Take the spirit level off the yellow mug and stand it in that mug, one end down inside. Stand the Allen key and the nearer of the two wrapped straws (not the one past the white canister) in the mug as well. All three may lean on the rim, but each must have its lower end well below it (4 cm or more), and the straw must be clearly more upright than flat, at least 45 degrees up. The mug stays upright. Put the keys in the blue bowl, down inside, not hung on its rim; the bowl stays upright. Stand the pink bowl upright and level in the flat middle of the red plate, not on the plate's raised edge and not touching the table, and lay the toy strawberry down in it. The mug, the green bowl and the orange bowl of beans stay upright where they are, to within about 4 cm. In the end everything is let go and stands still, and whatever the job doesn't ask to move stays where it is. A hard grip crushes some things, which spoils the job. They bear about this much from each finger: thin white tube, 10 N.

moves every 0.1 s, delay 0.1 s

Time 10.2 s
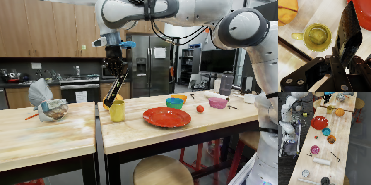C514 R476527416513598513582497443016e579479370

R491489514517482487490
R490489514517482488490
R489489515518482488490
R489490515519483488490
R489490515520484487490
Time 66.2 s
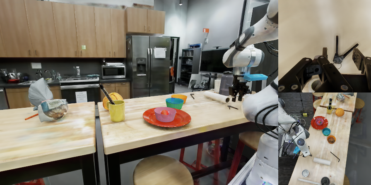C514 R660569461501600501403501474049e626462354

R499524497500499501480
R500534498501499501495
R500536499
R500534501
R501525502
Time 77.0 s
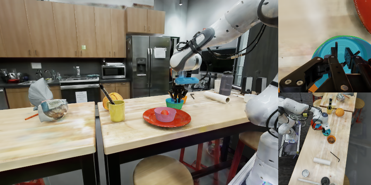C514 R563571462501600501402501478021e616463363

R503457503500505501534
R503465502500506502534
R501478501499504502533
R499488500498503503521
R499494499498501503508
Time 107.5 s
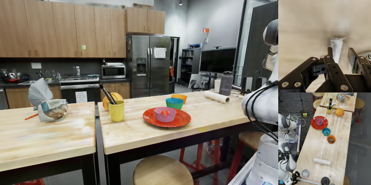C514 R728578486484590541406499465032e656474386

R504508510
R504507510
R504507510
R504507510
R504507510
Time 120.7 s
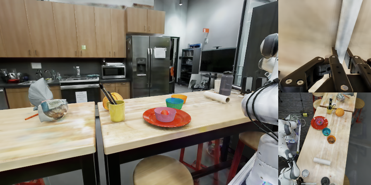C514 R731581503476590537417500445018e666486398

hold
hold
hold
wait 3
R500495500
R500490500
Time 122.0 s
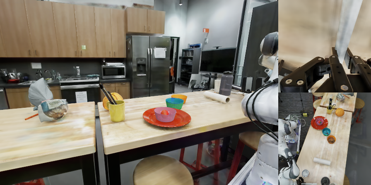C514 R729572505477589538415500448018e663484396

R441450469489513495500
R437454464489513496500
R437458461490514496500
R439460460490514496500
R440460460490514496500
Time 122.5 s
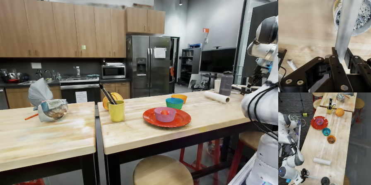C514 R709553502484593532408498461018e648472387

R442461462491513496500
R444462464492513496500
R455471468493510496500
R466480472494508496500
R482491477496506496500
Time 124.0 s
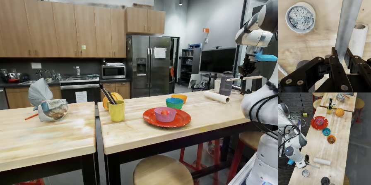C514 R685536489492597522403498478018e633463369

R502502503
R502502503
R501501503
R501501503
R501501503
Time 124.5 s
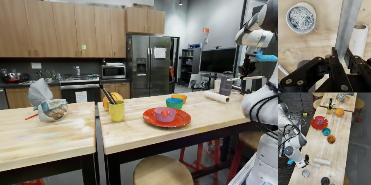C514 R685537489493597523402498478018e632463368

R501501502
R501501502
R501501502
R501501502
R501501502
R501500502
R501500502
R501499502
R501499502
R501498502
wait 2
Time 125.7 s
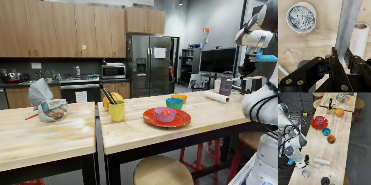C514 R685537489493597523402498478018e633463369

hold
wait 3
R497500500e500500500
R493500502500501501500e499500500
R485500507500502502500e499500501
R475499512501504503500e498500501
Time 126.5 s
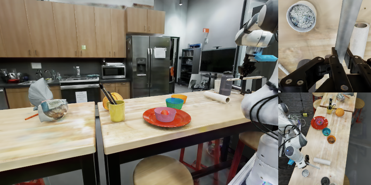C514 R685537490493597523403498478018e633463369

R463498518501506505500e497500501
R452498523502508507500e496500501
R443497526503510509500e495500501
R435496529504512510500e494500500
R428496529504513512500e494500500
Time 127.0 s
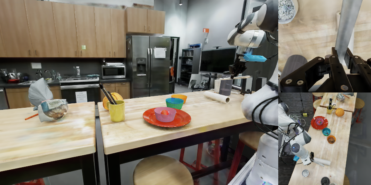C514 R670536496490596524401493484018e631463370

R419496528503514513500e493500499
R412496525502515515500e492499499
R405496522501516516500e492499498
R400496517501516517500e492499497
R394495512499517518500e491499496
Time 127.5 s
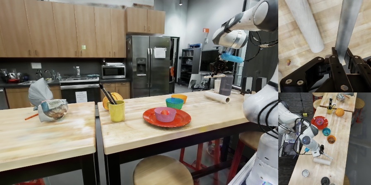C514 R638534507479594528402479500018e629463370

R390495506498518520500e491499494
R387494498496518521500e492499493
R386494491494519521500e492499492
R384493483492519521500e492499491
R385492475490519521500e493498490
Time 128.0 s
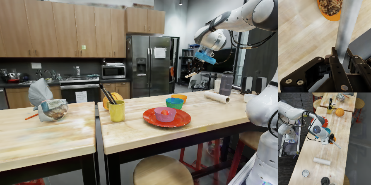C514 R593531509464589529412458520018e625463371

R387490468488519522500e494498489
R389490460486519522500e494498488
R393489453484519521500e495498487
R398489447482518520500e496498487
R402489440480518519500e498498486
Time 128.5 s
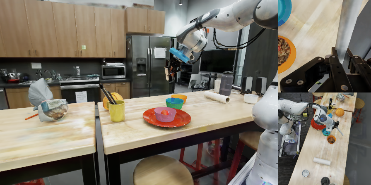C514 R547528497448583523431444546018e621463370

R407489435479517518500e499498485
R414489431478517517500e500498485
R421489429477516516500e501498485
R429489427477516515500e503498484
R437490426477515513500e504497484
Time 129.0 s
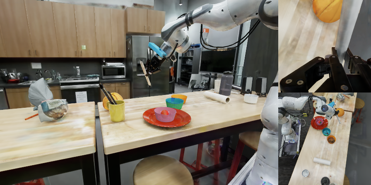C514 R508524472436576511452449571018e617463367

R444490426476514511500e506497485
R452490426476514510500e507497485
R459490429477513509500e508497485
R466491433478512508500e509497486
R473492437480511506500e510497487
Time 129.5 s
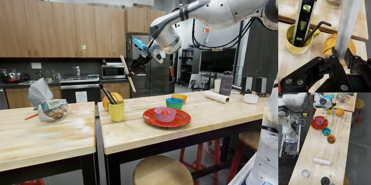C514 R483522445428570499468468589018e615463365

R479493443481510505500e510498488
R484493449483510504500e511498489
R489494456485509504500e511498490
R494494464487508503500e512498491
R500495472489507503500e512498492
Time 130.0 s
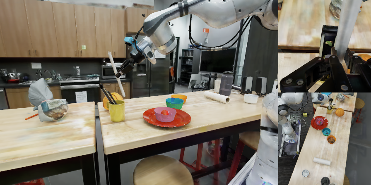C514 R471520424426566491476486596018e615463363

R505496482492506503500e512498493
R508497490494505503500e512498493
R510497495496504502500
R511497497497504502500
R511497497497504502500
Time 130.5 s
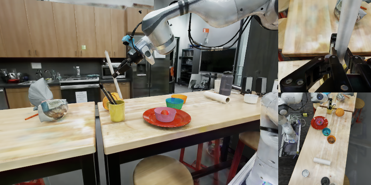C514 R468520419425565489478492597018e615463362

R511497497497504502500
R511497497497504502500
R510497497498503501500
R508498498
R505499498
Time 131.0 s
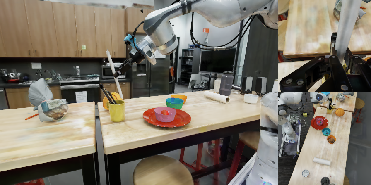C514 R470519418424564489481494598018e617463361

hold
R499501501
R497501501
R497501501
R497501501
R497501502
R497501502
R497501503
R497501502
R497501502
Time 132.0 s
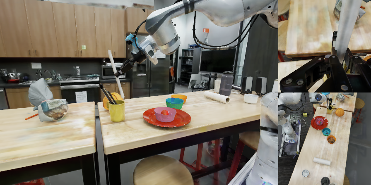C514 R472519418424564490482494598018e618462361

R497501502
R497500502
R497499502
R497498501
R498499501
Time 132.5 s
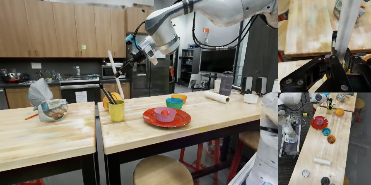C514 R471519418424564490482494598018e618462361

hold
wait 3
R498498500
R495497501
R489498502
R483499504
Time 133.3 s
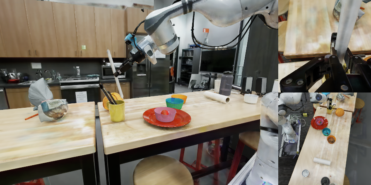C514 R470518418423564490482494598018e617463361

R483502504
R484504504
R490504503
R494502502
R498500501
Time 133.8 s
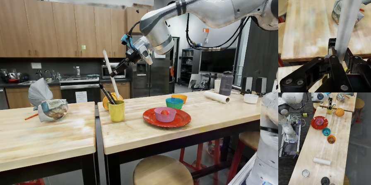C514 R465519420423563489481494598018e613463363

hold
R502505500
R503511500
R506525502
R510538503
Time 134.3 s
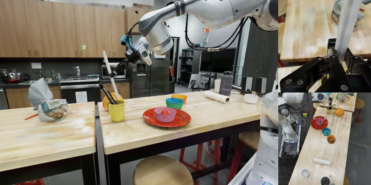C514 R465520420424564489482494598018e612464364

R512544504
R513545504
R513538503
R512531503
R510522502
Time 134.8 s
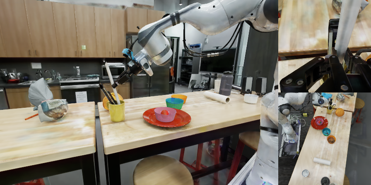C514 R467534421424564489482495598018e609464365

R509515501
R508509500
R507505500
R506503500502499501521
R506503500502499501521
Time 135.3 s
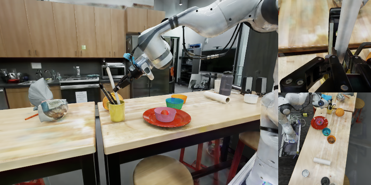C514 R468539422424564489482495598018e608464366

R506503500502499501520
R506503500501499501508
R506503499
R505501498
R503499497
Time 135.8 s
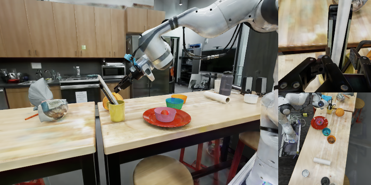C514 R469540423424564490482494598038e608464366

R502497496
R502496496
R502497497
R502497497
R505496499
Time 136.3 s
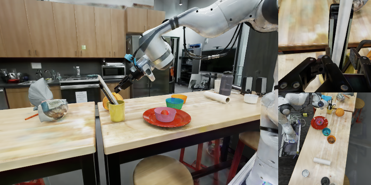C514 R469540422423563489481494598038e609464365

R507494500
R516487502
R523482502
R528472500
R531466498
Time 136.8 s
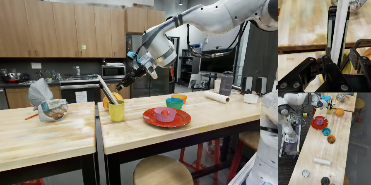C514 R473535423422562490482493598038e613463364

R530458495500499497532
R528454493499500497532
R522462494499500497532
R517473496499500496519
R511489499499500496507
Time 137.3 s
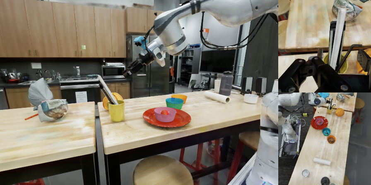C514 R481518421421561489481493598067e625462358

R507500502499501495500
R504506504500501495500
R503507504500501495500
R503506504500501495500
R502505504500501496500
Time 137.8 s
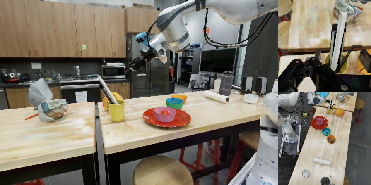C514 R483516420422561489481493598070e627462357

R501503503500501497500
R499502502
R498501502
R498500501
R498499501
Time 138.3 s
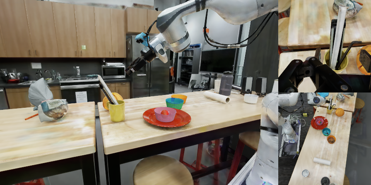C514 R484517420423564490482494598070e627462357

R498499502
R497499502
R497499501
R498500501
R498500501
R498501501
R498501501
hold
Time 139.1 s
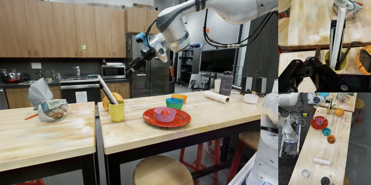C514 R484517421423563490482493598070e627462357

hold
hold
hold
hold
hold
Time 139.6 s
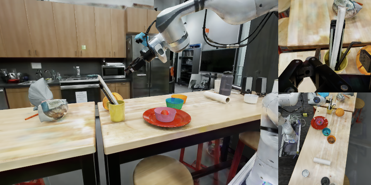C514 R483517421423564490482494598070e626462357

hold
hold
hold
hold
hold
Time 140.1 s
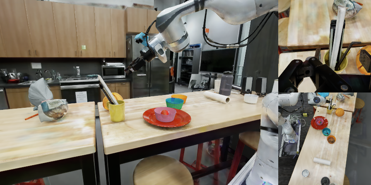C514 R483517421423564490482494598070e626462357

hold
hold
hold
hold
hold
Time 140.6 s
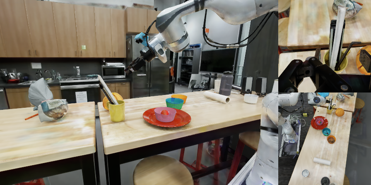C514 R483517421423564490482494598070e626462357

done
